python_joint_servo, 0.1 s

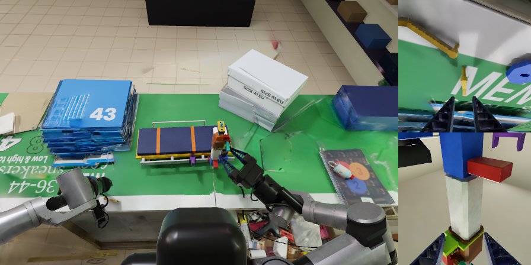R joints 95 -129 -66 -122 -82 -60 86, 426 -140 203, 66 73 18, -74 67 -1, 47. L joints -104 106 -97 -135 -108 -66 8, 373 347 51, 41 16 -90, -36 93 0, 23. Camera -5 -1 922, 59 -6 -81, -4 -100 4
right.servo_j([1.660, -2.247, -1.148, -2.125, -1.426, -1.056, 1.493])
right.gripper.move(0.047)
left.servo_j([-1.809, 1.851, -1.686, -2.355, -1.886, -1.145, 0.138])
left.gripper.move(0.023)

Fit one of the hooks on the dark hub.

right.gripper.move(0.046)
left.servo_j([-1.779, 1.823, -1.714, -2.330, -1.932, -1.108, 0.119])
left.gripper.move(0.022)
